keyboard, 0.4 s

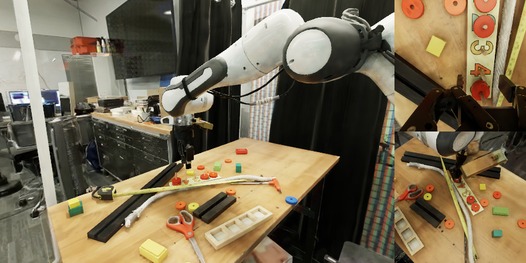R -58 320 756, 2 100 1, 36 0 -93, 51. Camera 406, -1 24 97, 100 4 0

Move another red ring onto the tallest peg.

> d36 f9 w13 e1 x1
